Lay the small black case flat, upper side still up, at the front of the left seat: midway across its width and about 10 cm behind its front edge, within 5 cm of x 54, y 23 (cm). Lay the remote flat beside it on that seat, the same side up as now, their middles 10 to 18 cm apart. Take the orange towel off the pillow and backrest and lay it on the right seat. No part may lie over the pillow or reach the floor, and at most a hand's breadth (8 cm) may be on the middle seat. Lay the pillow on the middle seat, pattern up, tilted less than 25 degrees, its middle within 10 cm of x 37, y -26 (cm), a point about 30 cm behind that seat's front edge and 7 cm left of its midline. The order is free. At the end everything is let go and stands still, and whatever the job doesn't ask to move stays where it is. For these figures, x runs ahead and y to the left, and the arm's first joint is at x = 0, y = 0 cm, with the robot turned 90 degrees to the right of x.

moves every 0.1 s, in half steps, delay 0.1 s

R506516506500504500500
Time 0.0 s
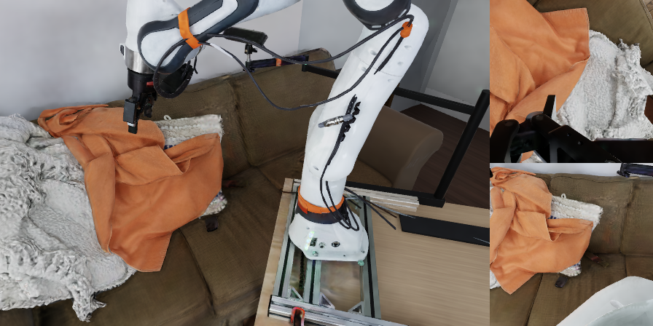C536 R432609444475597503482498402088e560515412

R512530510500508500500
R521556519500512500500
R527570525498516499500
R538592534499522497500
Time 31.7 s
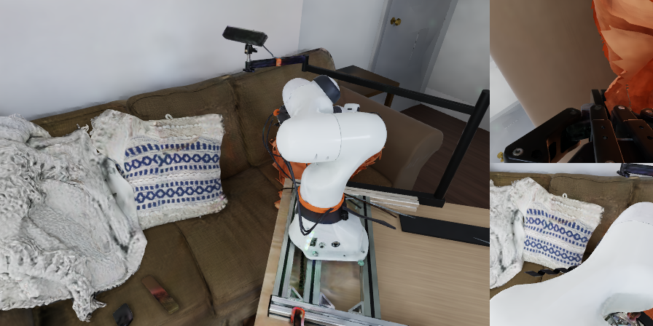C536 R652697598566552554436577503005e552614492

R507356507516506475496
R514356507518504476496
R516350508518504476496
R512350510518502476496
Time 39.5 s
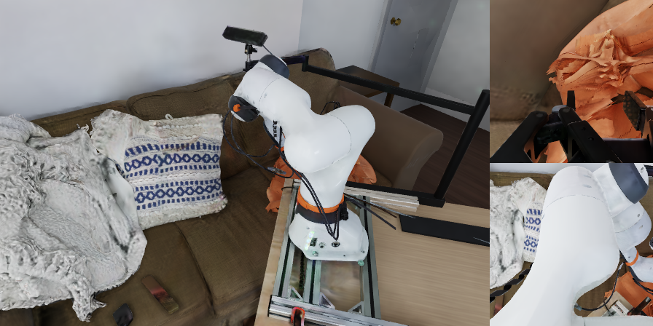C536 R605706569562567541494556418060e512595482

R421506439451466487509
R421512439452462493517
R423518438454460494509
R435524443459464497509
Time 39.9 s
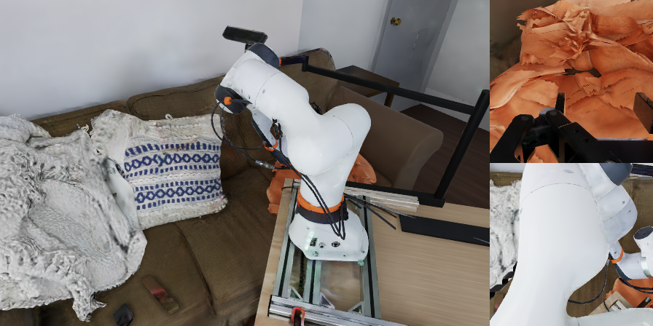C536 R587710557557575532523523405079e505585477

R445526450461466498500
R458520465471474500500
R470512476482484502500
R490504489491492499500
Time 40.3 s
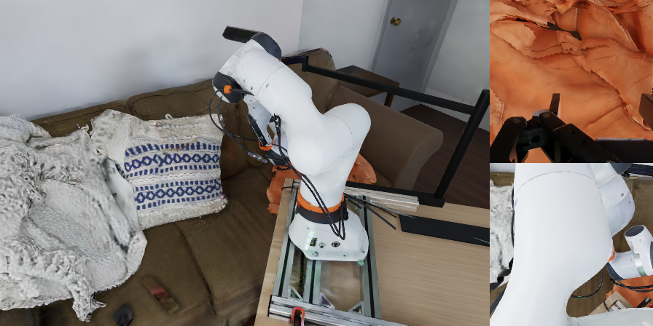C536 R578715549552581526541502409080e505579475

R496502495
hold
R504498501
R502498501
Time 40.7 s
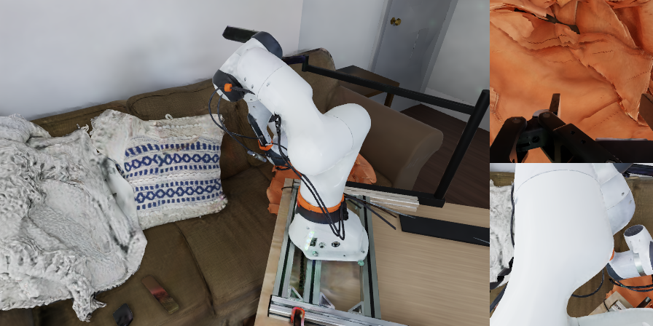C536 R578715548552582525542501409080e506578475

R500498500
hold
hold
hold
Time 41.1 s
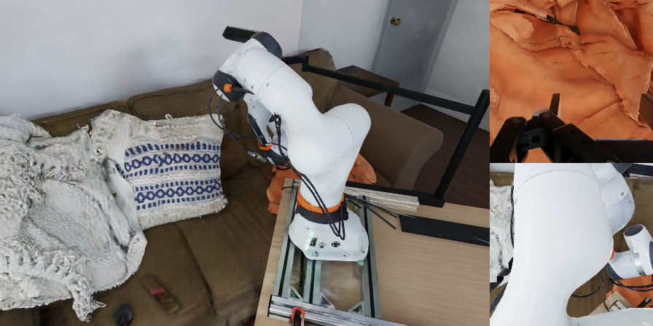C536 R578715548552582525542501409080e504580475

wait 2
R508512495495504492500
R515524491491508485500
R519544479487512480495
R518554469485514483495
R522558462479512496493
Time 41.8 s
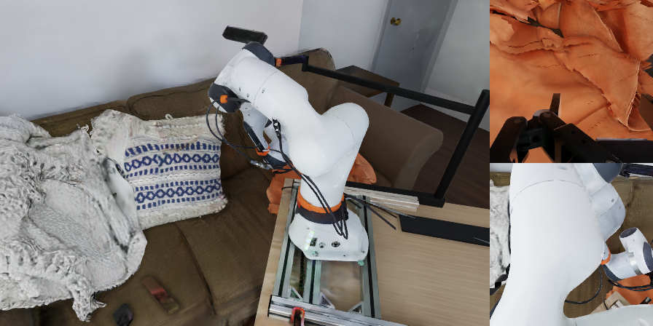C536 R582722543563576514535488407074e503586475

R518558469476510508500
R516544479480506513500
R512532486485504512500
R498516489494502506500
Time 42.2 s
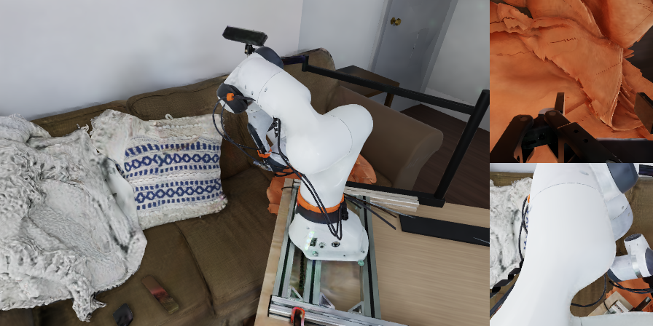C536 R586732538559581500531477408072e508589480

R493504496
R496498502
hold
hold
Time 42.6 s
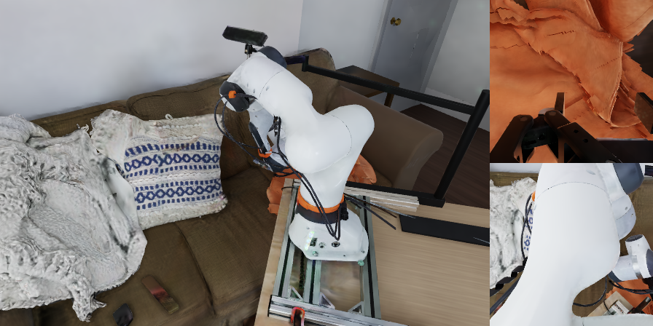C536 R585732537559581499531477408072e510589481

hold
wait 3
R501506498499500502500
R505510496497500505500
R507510497
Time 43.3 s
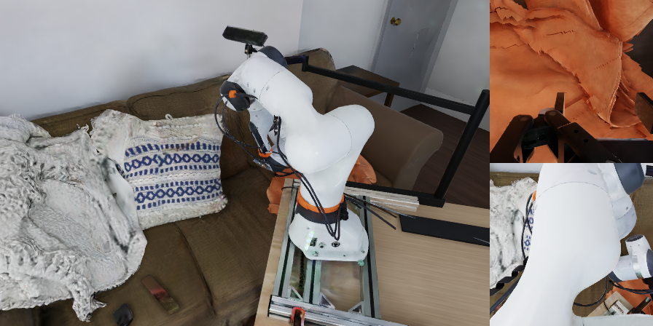C536 R585733536558581498531476408072e511589481

R507510500498500503500
R504510498498500503500
R503512495
R509510497497500505500
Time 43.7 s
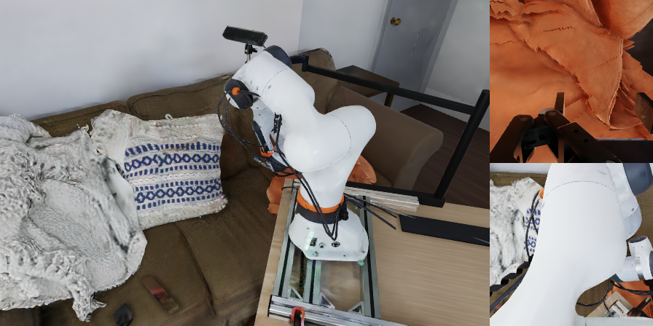C536 R587735536556583497531475408072e515589483

R508512498497500505500
R506510499
R504510498499500504500
R503512495499500504500
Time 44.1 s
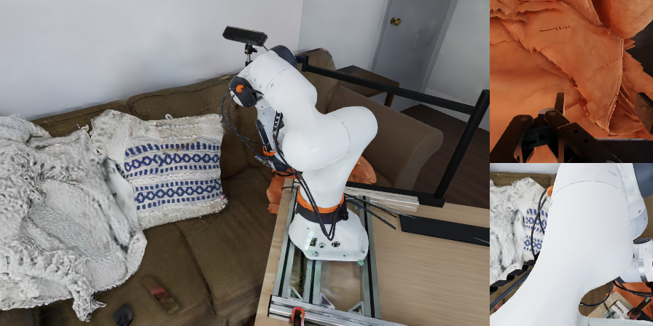C536 R588737535554584495532475409072e518589485

R505512496499500504500
R508510498497500505500
R504512498
R504510498498500503500
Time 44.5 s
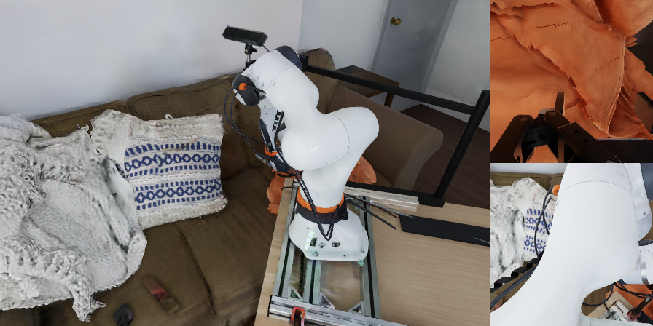C536 R589739535551586493532474409072e521589487

R506510499498500503500
R506514499
R506512499499500504500
R506514499
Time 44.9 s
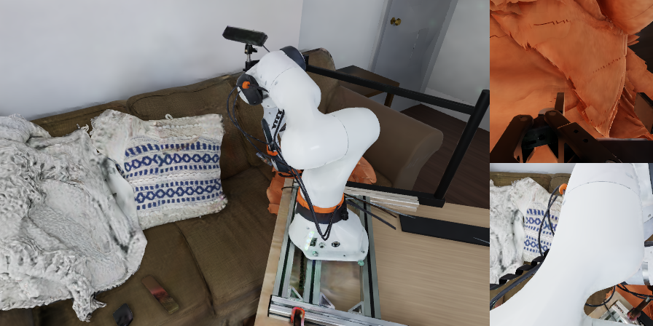C536 R590741534549587492532474409072e524590488

R506514499
R506512499499500502500
R504514501
R506512502499500504500
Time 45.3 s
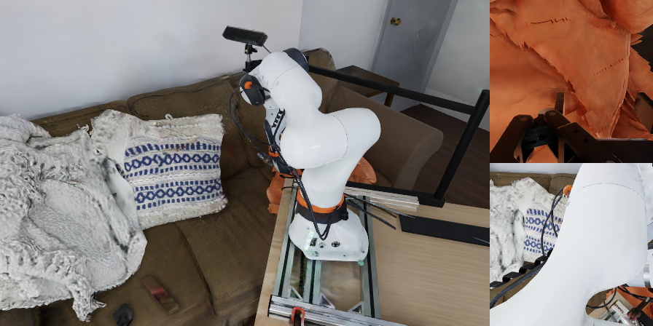C536 R591743534547588492533474409072e527591489

R507512500
R506514499
R507514497501498503500
R500500500500500500500
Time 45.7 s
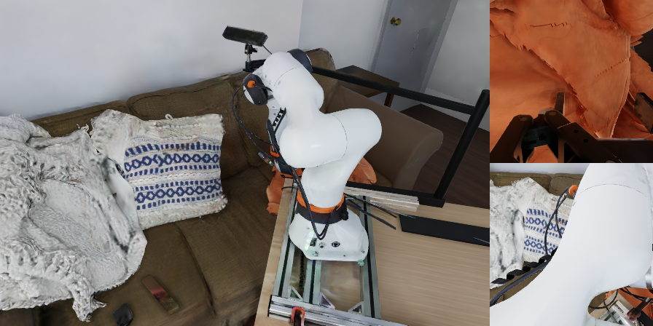C536 R592745534546588492534474409072e529591490

hold
hold
hold
hold
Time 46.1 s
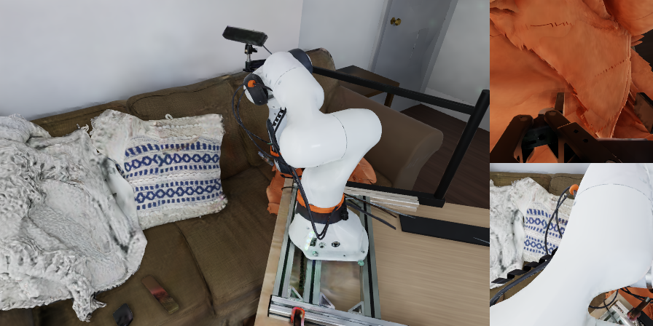C536 R592744534546589492533474409072e529591490

R503504499
R504506498
R506508499500498500460
R507510500500500500460
R507510497500500500460
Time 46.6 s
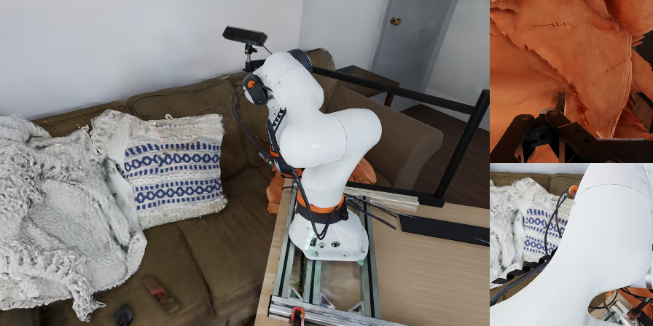C536 R591744535546589493534475409060e529591490

R509508489498502499460
R511510483496500499460
R506506487497500501460
R504504491497500501469e505512503
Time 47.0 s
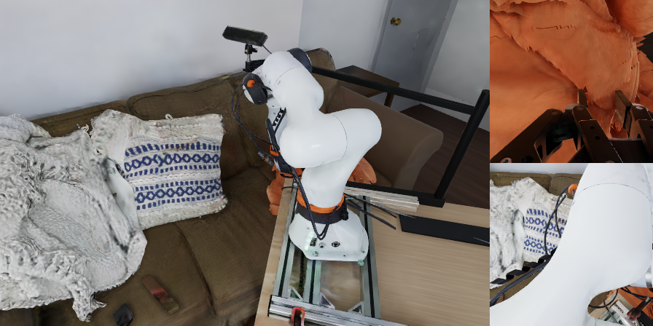C536 R591743535546589493534475409027e528591490

R504506491498500499478
R502506489498502499488e505514503
R502506489498500499490e508514503
R504506491497500501490e509512504
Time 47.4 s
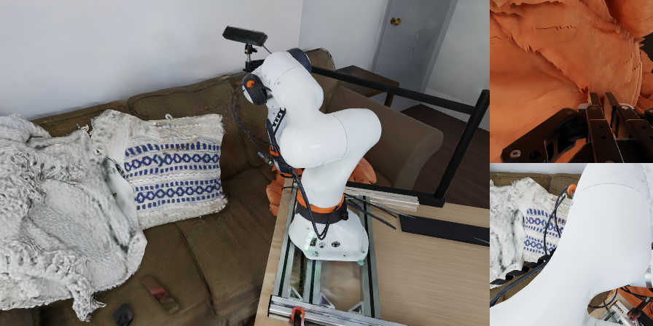C536 R591743535547588493534475409010e528591490

R504506491497500501491e509512504
R501506491e509512504
R501506491e509512504
R501506491e508512503
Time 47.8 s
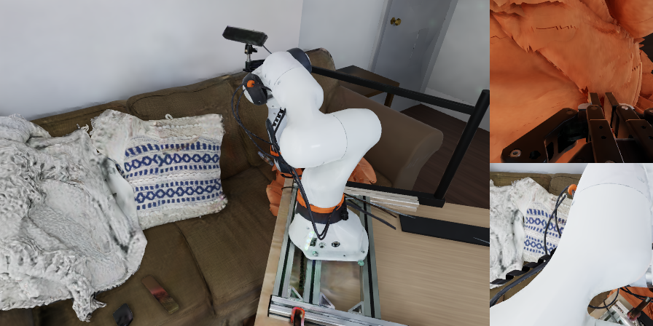C536 R591743535547588493534475410010e528591490

R501506491e508512503
R501506491e508512503
R503490499501500503491
R505476508502500504491
R510446525507496507491
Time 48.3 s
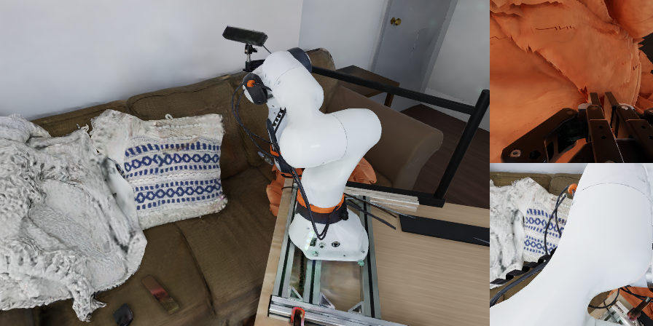C536 R592742536546589493534476409010e530588490

R512428541512494508491
R526418548516492508491
R535420552517492506491
R549422556519492500491
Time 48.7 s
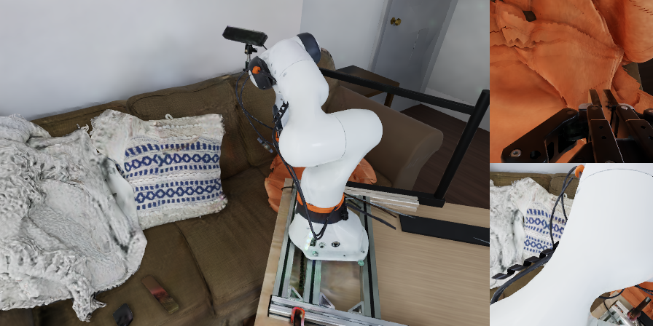C536 R596728544542591503538485409010e534578489

R554424559520492494491
R558432562522494488491
R563438560523494486491
R573444564525494480491
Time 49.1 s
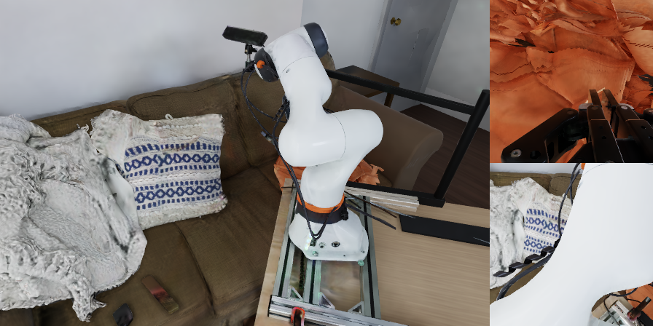C536 R608713555546587517542496409010e537573489

R578452567524494478491
R579466569522496476491
R582476568521496478491
R591484569519496481491
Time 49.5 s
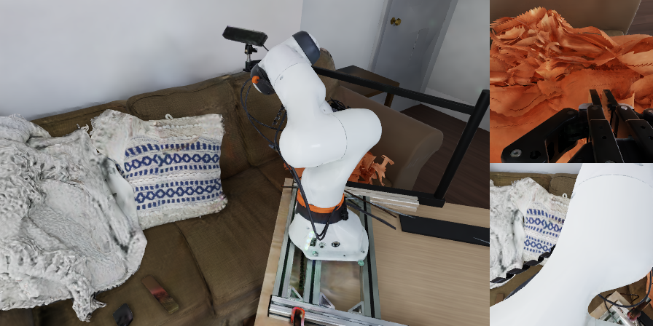C536 R626704569559574532544504410009e535585491

R591494569516496482492
R587516568512498489493
R582530568510498492493
R568548554507496497495
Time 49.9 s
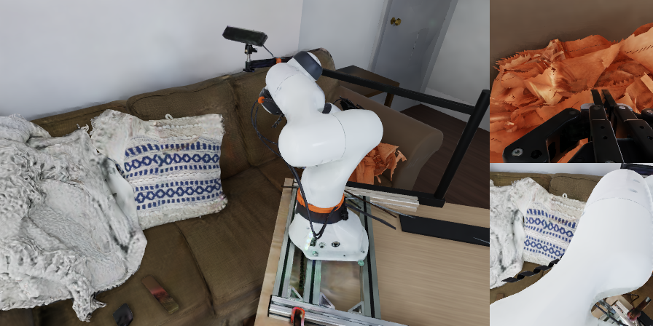C536 R644707581565565539546507412004e543601493

R555556543506496499500
R530554524
R517540518
R500500500
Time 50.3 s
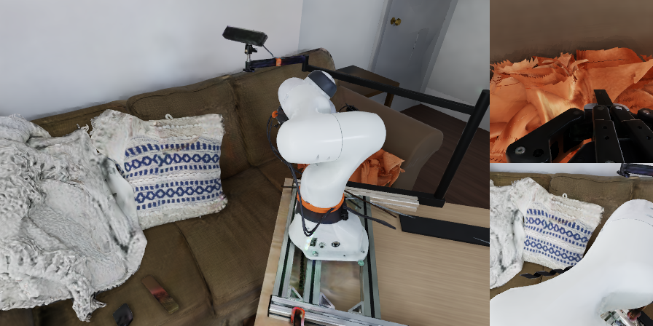C536 R652717587564564542548509413001e553613493

R500500500
hold
R502506501
R504500501
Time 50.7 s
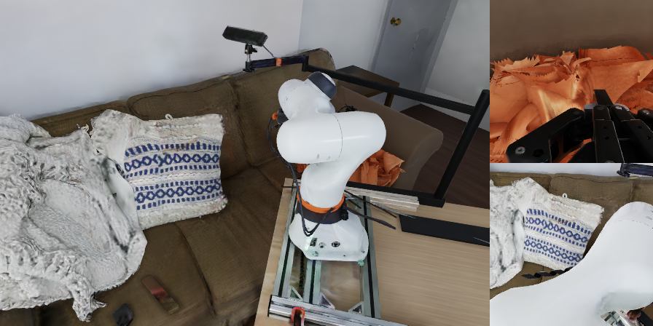C536 R651717586565564542548509413001e554614492

R503498502
hold
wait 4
R497490486502508504500
R492482471504516505500
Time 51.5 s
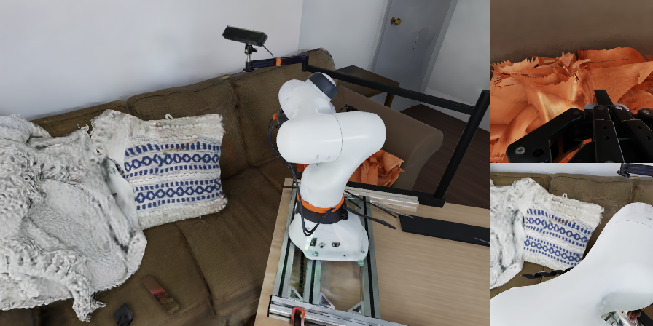C536 R652717586565564541546511412001e552613493

R484466444508530510500
R476460427511542512500
R468458403512552518500
R463460392512558522500
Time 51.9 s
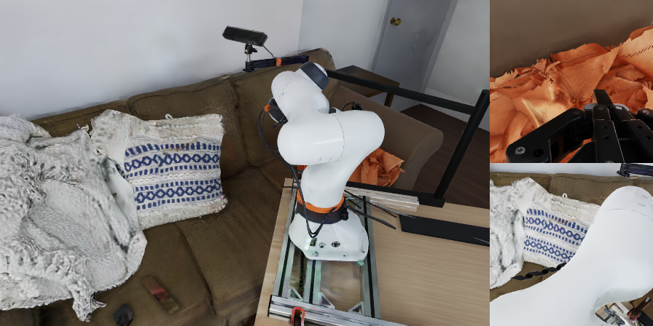C536 R649710573569567528518521404001e543602493

R457470386512560525500
R457476391514562526500
R453488393513560528500
R449494395510558528500
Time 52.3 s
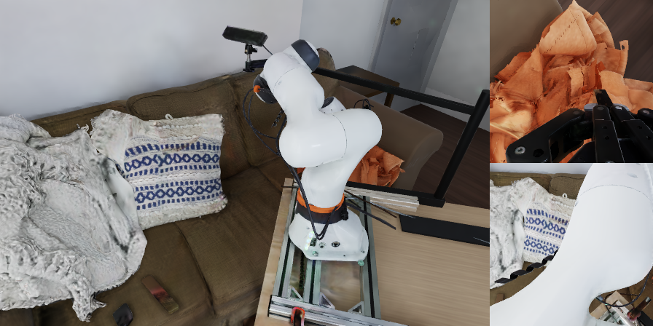C536 R640705550562578505469530410001e535584491

R447496401510560528500
R445500405508560529500
R436504411504560527514e518432480
R433506413502562525505e519438481
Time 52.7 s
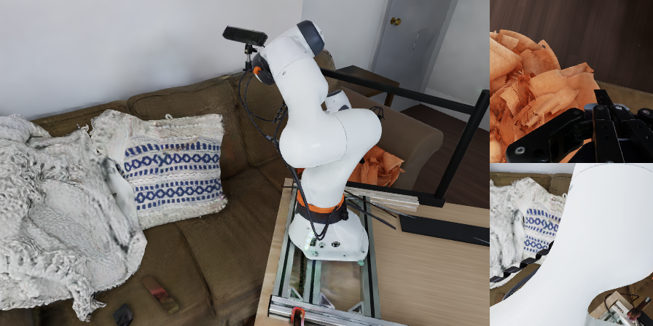C536 R628705530542590486427524436003e535570487

R426510419500564522509
R420514424497564519500
R411520435492562519512
R407522442491562518506
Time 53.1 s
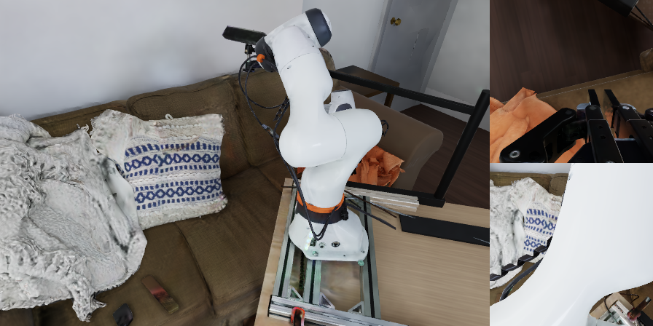C536 R612708515518594470403511477013e537563485

R400528456488562518513
R395538467485562519507
R390548490485556519514
R392554504488550518507
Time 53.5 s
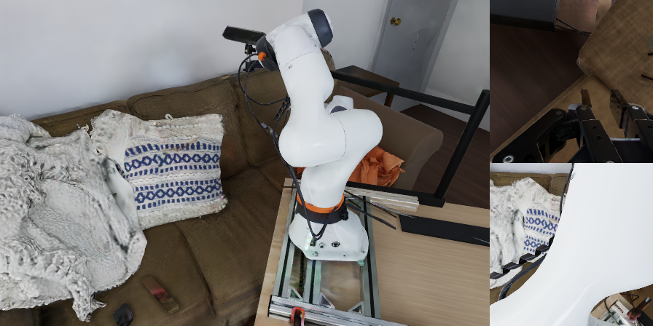C536 R590716508488591459402497521027e539565486

R391554524495540518514
R391552536504530519507
R391546546516524520515e524508506
R391542546523522520511e526502505
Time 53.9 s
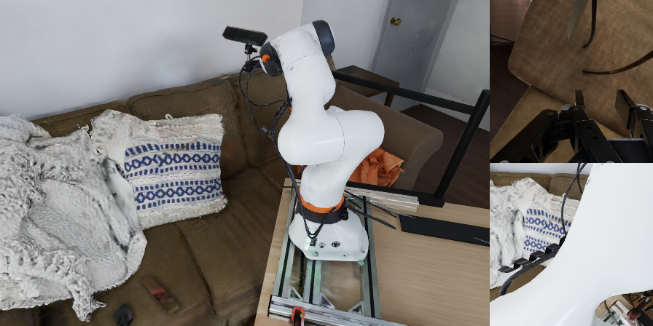C536 R566726515466588467412482544041e542570489

R393532547533518519515
R390524545540514519508
R385516544549506520515
R384512546552500519507
